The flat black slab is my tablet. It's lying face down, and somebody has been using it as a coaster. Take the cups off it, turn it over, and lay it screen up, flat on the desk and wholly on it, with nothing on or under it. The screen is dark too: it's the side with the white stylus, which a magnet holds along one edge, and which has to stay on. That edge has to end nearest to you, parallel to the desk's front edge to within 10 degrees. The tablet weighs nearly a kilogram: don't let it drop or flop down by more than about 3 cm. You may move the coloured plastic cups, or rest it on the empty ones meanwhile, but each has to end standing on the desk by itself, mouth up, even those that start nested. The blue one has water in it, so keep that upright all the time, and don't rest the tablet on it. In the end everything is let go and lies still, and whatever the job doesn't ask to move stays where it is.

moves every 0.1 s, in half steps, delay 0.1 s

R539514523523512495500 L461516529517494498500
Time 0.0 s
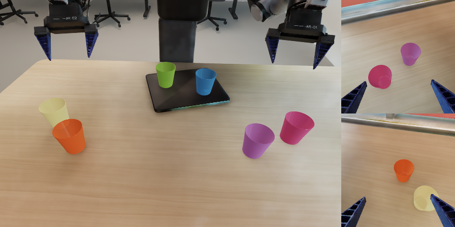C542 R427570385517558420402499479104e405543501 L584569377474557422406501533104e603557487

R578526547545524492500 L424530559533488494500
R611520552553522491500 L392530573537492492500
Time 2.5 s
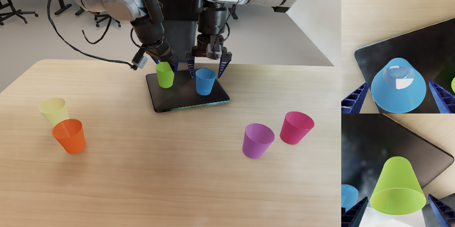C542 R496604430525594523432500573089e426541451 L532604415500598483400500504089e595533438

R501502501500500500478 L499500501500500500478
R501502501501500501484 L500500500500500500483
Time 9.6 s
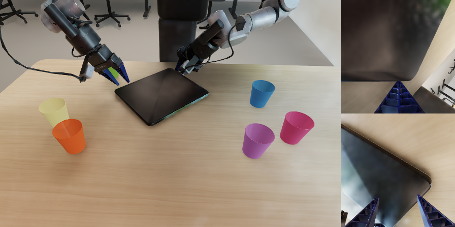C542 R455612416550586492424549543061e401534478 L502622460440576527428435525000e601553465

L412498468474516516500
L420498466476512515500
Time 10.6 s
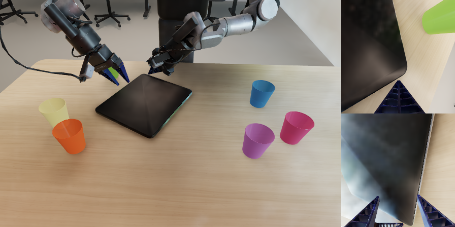C542 R455612416550586492424549543061e401534478 L475618449431571515447436556000e583558460

L548472426497490497500
L560490395496486496500
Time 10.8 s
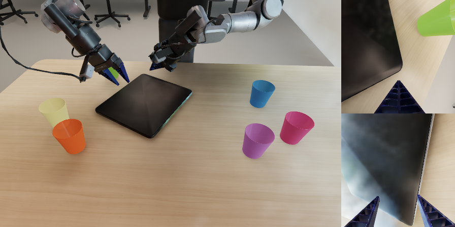C542 R455612416550586492424549543061e401534478 L478614445430571513445436554000e586556458

L559500391496486496500
L562506385497484494500
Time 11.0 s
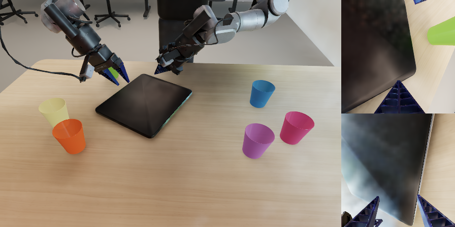C542 R455612416550586492424549543061e401534478 L484613434431572509442438553000e589554456

L558504384497484497500e507486485
L559504382497484497500e502488484
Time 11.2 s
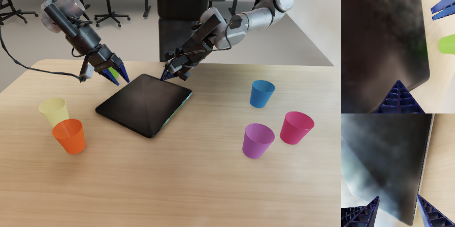C542 R455612416550586492424549543061e401534478 L490614422432573504438439550000e591551453

L560504390499482496500
L562506388499484496500
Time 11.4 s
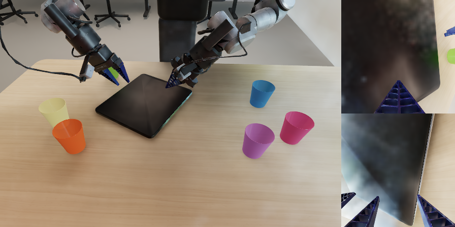C542 R455612416550586492424549543061e401534478 L496614411432573499435440547000e591550452

L562508388499484496500
L557514401499486496500
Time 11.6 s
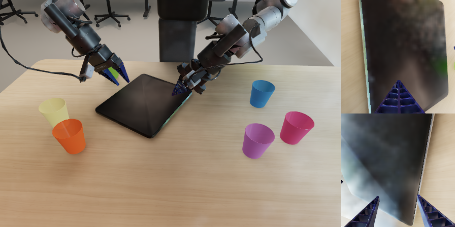C542 R455612416550586492424549543061e401534478 L502614399433574495432441544000e590548449

L547516419500488497500
L528512457500492497500
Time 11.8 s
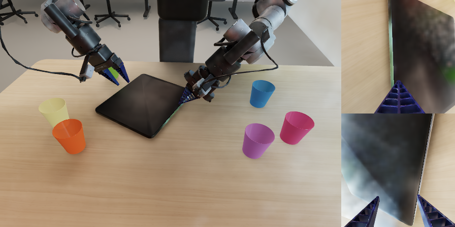C542 R455612416550586492424549543061e401534478 L508616389434575491429442541000e589546446

L509502489
hold
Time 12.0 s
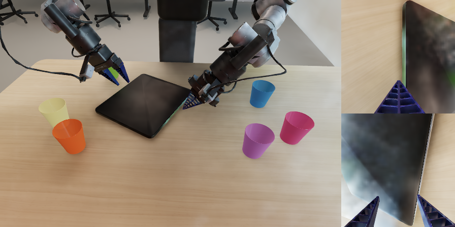C542 R455612416550586492424549543061e401534478 L510617385435575489428443540000e588545444

hold
hold
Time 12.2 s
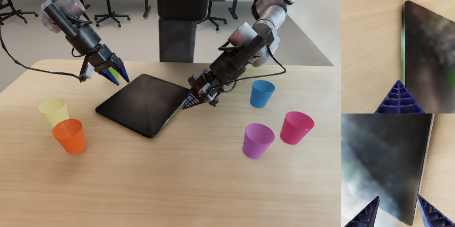C542 R455612416550586492424549543061e401534478 L510616385435575489428443540000e587546444

hold
R497514506500502500500 L490512504500504500500
R494526514500506500500 L480524508500506500500
R496530510 L480526508
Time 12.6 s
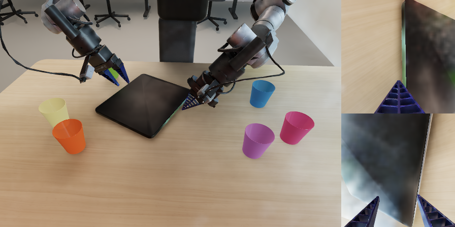C542 R454613417550586491424549544061e401535479 L509618386435575491429443541000e586546444

R500528503 L489522503
R500520500 L490514501
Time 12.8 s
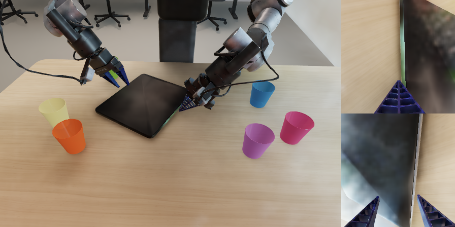C542 R454616418550586491425549545061e402536480 L507621387435575491429443542000e584547444

R499512499 L490508504
R500510497 L491504503
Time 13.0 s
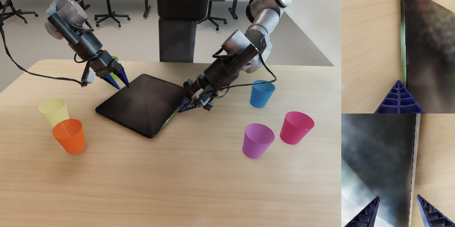C542 R454618418550586491425549545061e402537480 L506622387435575491429443542000e583547444

R501508499 L490502504
R500506497 L489500505
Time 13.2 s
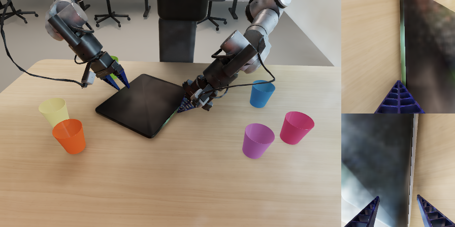C542 R454619418550586491425548545061e403537480 L506623387435575491429443542000e583547444

R500508497 L489500505
R500506497 L486500508
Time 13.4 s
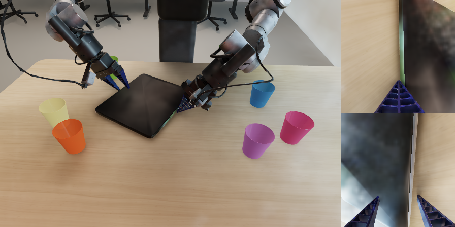C542 R454620418550586491425549545061e403537480 L505623388435575491429444542000e583547444

R500504500 L483500508
R500504500 L481498510
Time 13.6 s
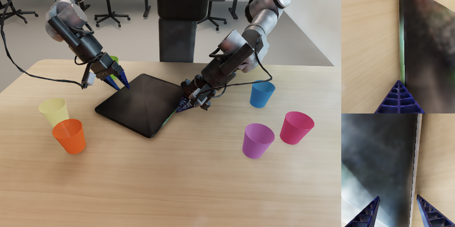C542 R454620417550586491425549545060e403537480 L504623388435575491429444541000e582548445

R500504500 L483498508
R500504500 L486498508
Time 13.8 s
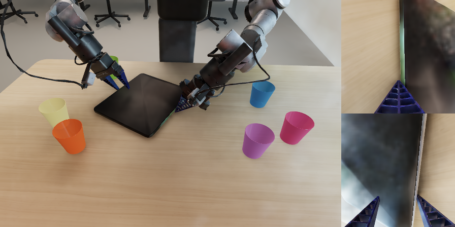C542 R454620417550586491425549545060e403537480 L504623388435576491428444541000e582548445

R500504500 L486498508
R500504500 L487498510
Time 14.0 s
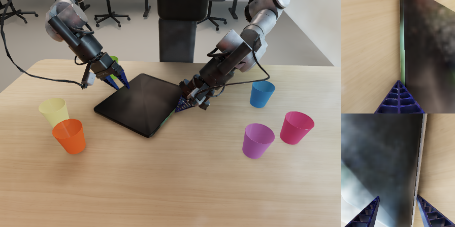C542 R454620417550586491425549545060e403537480 L504623388436576490428444541000e582548445

R500504500 L487498510
R500504500 L486498508
R500504500 L486498508
R500504500 L487498510
R500504500 L487498510
R500504500 L486498508
R500504500 L487498510
R500504500 L487498510
R500504500 L486498508
R500504500 L486498508
R503504500 L489498508
R506502497 L489498508
R509500495 L489498508
R514496492 L489498508
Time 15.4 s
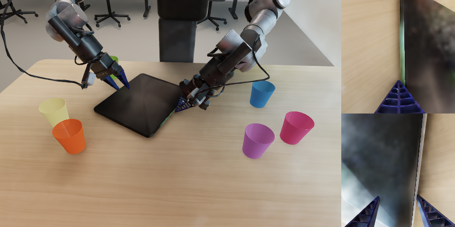C542 R454620417550586491425548545060e403537479 L504623388436576490428444541000e582548445

R514486492 L489498508
R514476492497498497500 L489498508
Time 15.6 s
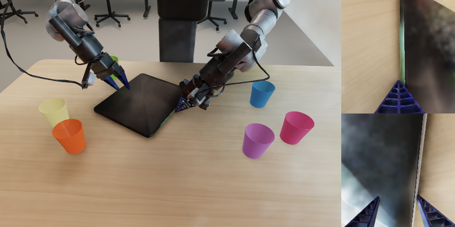C542 R454620417549587491424547545061e403537479 L504623388436576490428444541000e582548445

R514458492494498494500 L489498508
R513446488494500494500 L490498507
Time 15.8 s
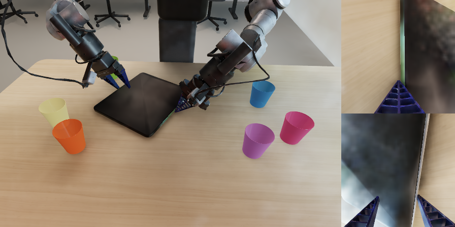C542 R455618418549587492424547545062e402537479 L503623388435576490428444541000e582548445

R514432486496500493500 L490498507
R519422485495500491500 L490498507
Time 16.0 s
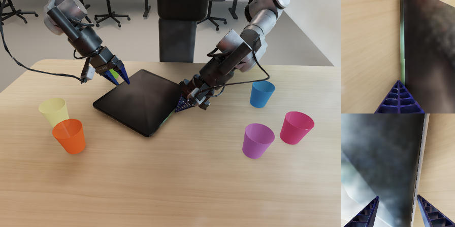C542 R455613418550586492425548545062e401534480 L503623388435576490428444542000e582548445

R522420482490502493500 L490498507
R524420482490502496500 L490498507
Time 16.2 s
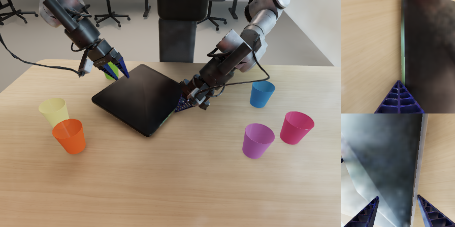C542 R455606417551585490426550545062e399532480 L503623388435576490428444541000e582548445

R530422479489502497500 L491498505
R534422478489502500500 L491498505
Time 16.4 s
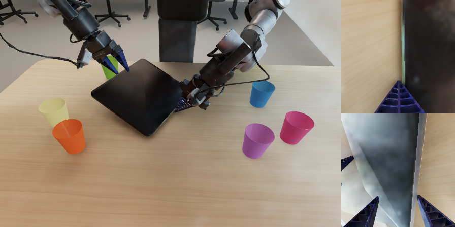C542 R457599416551585488426550545063e397529481 L503623388435576490428444541000e582548445

R539424474487504501500 L491498505
R542426471484504501500 L491498505
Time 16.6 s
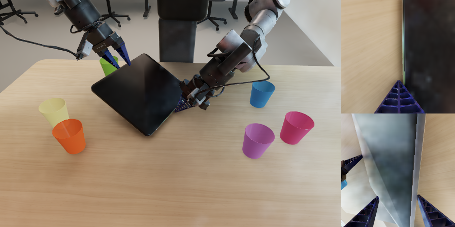C542 R459592415549586485426550545063e396526480 L503623388435576490428444541000e582548445

R544438471487504504500 L491498505
R543446473490504507500e509498466 L491498505
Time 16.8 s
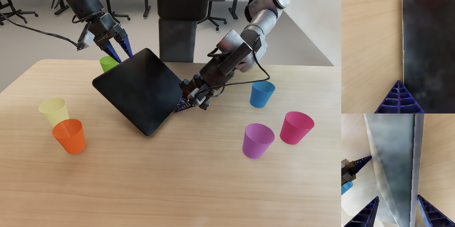C542 R462586413547586481426551545062e395524479 L504623388435576490428444541000e582548445

R542460477494502511490 L491498505
R541470480497502514490 L493498504
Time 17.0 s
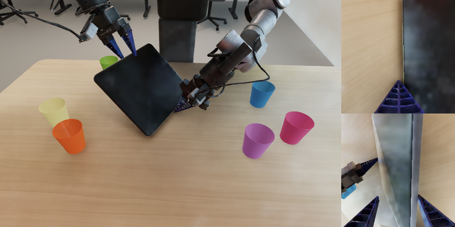C542 R466581410543588478425548546061e396524475 L503623388435576490428444541000e582548445

R541476480495500515488 L493498504
R541478480497500517492 L493498504
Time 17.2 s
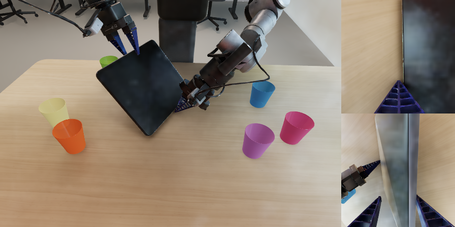C542 R469579408537590477423544547053e399524469 L503623388435575490428444541000e582548445

R541482480498502516490 L493498504
R543484478498500516492 L496498504
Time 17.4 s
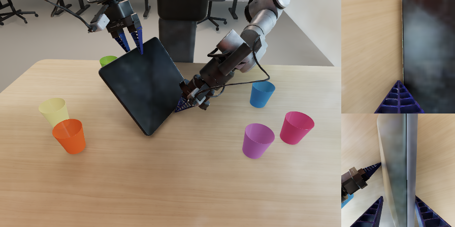C542 R472577406530592476421538548048e402524462 L503623388435575490428444541000e582548445

R541486480498500513490 L497498503
R542486477496500510492 L497498503
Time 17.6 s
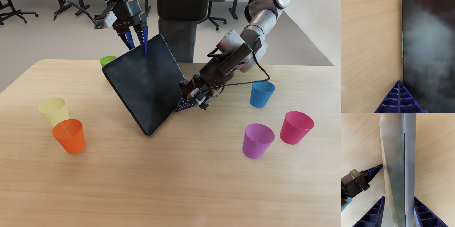C542 R476576404525594476419534548042e407523456 L503623388435575490429444542000e582548445

R537492478497502508491
R536496482496500507494
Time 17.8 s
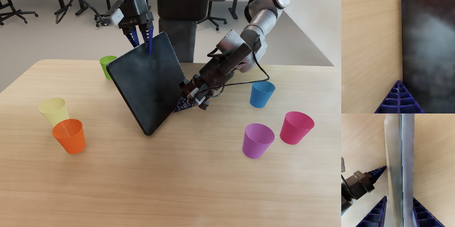C542 R480575402521594474418531549036e411523451 L503623389435575491429443542000e582548445

R533498482497500506492
R533498482498500507494e530478465
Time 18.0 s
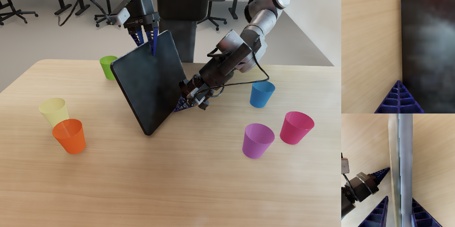C542 R483575400519595473418530549032e415523447 L503623389435575491429443541000e582548445

R530498482498500507493e526474467 L501500499
R527500485498500504495
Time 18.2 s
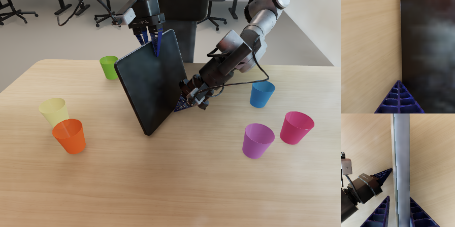C542 R487575399516595473417528549028e418521444 L503623389434575491429443542000e582548445

R521500488500500503495 L503500497
R517500489 L503500497
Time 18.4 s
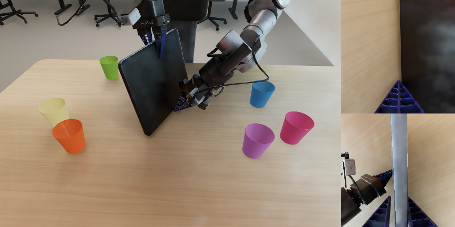C542 R489575397515595473417527549024e421520441 L503623389434575491429443542000e582548445

R506500494499500501476 L503500497
R496502501499500501477e490478498 L503502497
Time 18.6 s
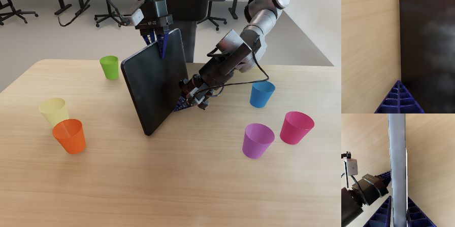C542 R490575396514595473417526549020e422520440 L503622389434575491429443542000e582548445

R496500501499500501484e490478498 L503502497
R497500500499500501485
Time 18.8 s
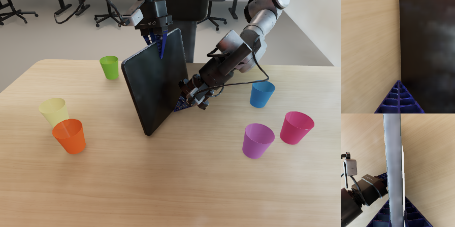C542 R490575397514595472417526549016e422518440 L503623389434575491429443542000e582548445

R500498500500500500485
hold
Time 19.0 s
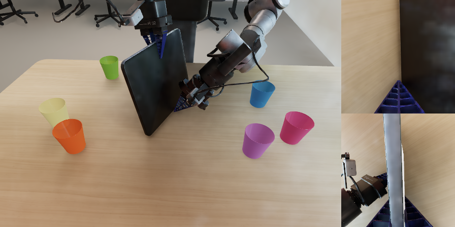C542 R490575397513595472417526549016e421518440 L503623389434575491429443542000e582548445

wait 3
R500484489503498506490 L534480489500500500514
R500468480505496511490 L565462482500500500505
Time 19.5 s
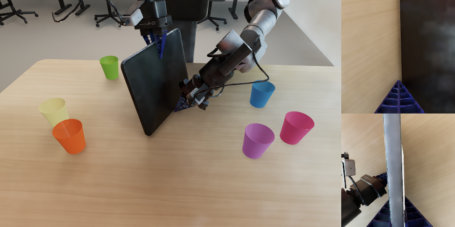C542 R490575397512596474417524549016e422517439 L504622389434575491429443542002e583547445

R499456470505484517490 L578462492497502491518
R498452466507472519490e545432463 L572468514495506486516
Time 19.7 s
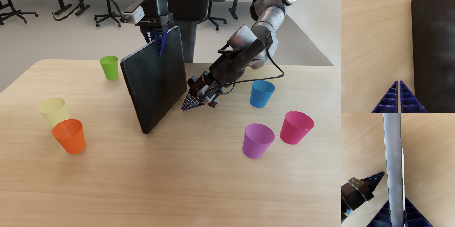C542 R489572395508597477414518547016e426514436 L512618386435576491428444542008e588545445

R496468467505464520490e539436471 L569470531493510484532
R494484467502458520490 L571474540493508484523
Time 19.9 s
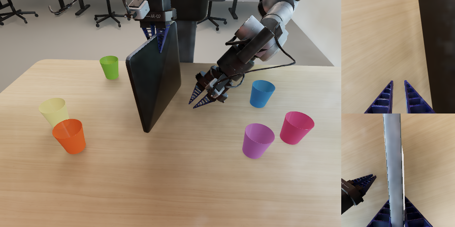C542 R489568393504598481407511536016e430508433 L519614388439579491427449545025e595543446

R495494474502454517490 L570474541493508484532
R496496476501454516490 L571474543495508483523
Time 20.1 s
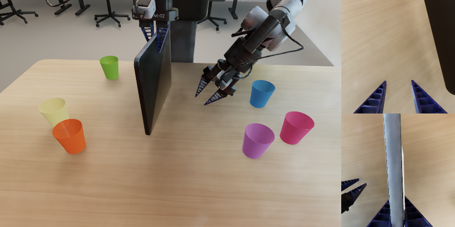C542 R489568390500598483402504519016e434505431 L527611392444582490425455548046e602540449

R495494474500452517490e526464489 L571472540493508484533
R495494474498450518490e523462492 L571472540493508484523e552476536
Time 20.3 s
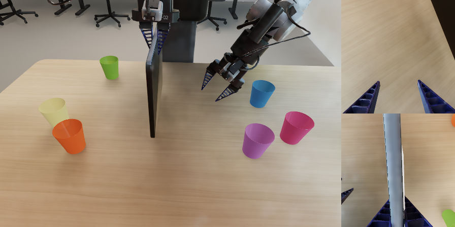C542 R488568388498599483400498500016e437503430 L535608396449585490424460551068e609537452

R494494470494450517490 L567476538495506486529e546478536
R494496470493448515490 L561476535496506487520
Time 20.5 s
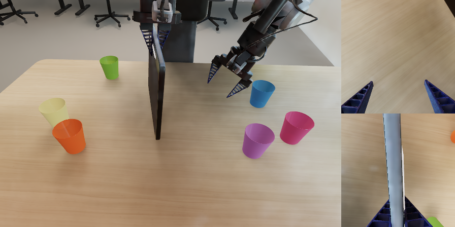C542 R488568385495598482402491480016e439499429 L542605399453588489423466554088e614534455

R496498470493446515490 L536488521497504491510
R498498469491448514490 L507496507
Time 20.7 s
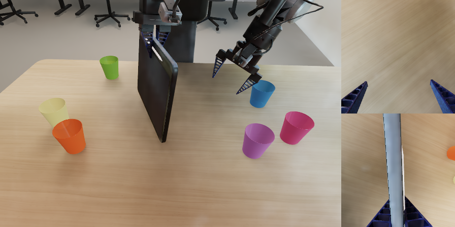C542 R487568383494598479409486461016e440499429 L548603402457589488423470556102e618532458

R499498467488448514490
R498500466487446515490e496486501
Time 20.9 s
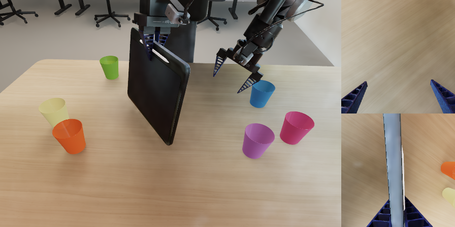C542 R487569380494597475420480444016e441498429 L548603403457590488423471557102e618531458

R498500463486448514490e489488503
R498500463483450514490
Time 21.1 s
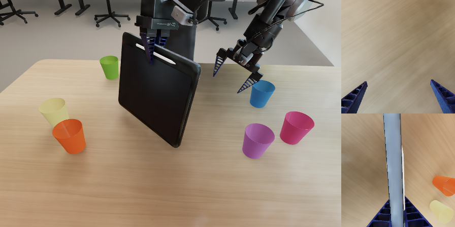C542 R487570377495595469434474429016e440497429 L548603403457590488423471557102e619531458

R502504462480450511490
R501510463480452511490
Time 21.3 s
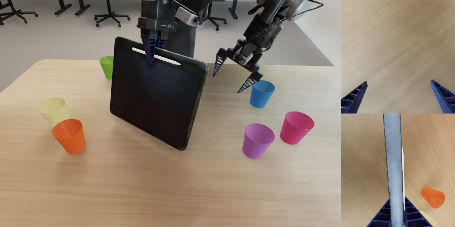C542 R488570373497593462450466420016e438497429 L548603403457590488423471556102e619531458

R502514462479456509490
R504516460476456509490
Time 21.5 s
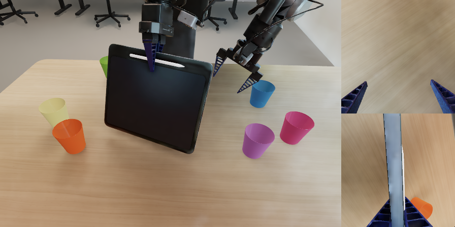C542 R488572369501590455467458415016e435498430 L548603403457590488423471556102e619531458

R505526462472462508490
R504534463469468505490
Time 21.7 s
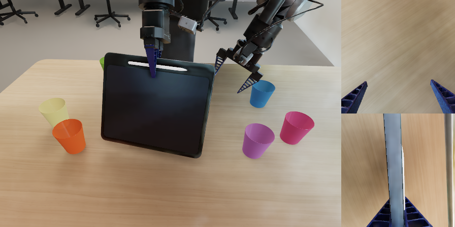C542 R489574365506585448482449416016e433500431 L548603403457590488423471556102e619531458

R503544469470476504490
R503548472469484502490
